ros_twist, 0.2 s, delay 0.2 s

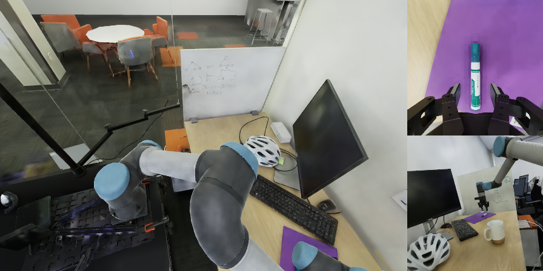R 630 -484 69, 0 0 -100, 93 -37 0, 45. Camera 199 -349 913, 24 63 -74, 95 -30 5

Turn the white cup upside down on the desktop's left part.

twist: {linear: {x: 0.019, y: 0.322, z: 0.019}, angular: {x: 0.11, y: 0.24, z: 1.03}}
gripper: {position: 0.045}
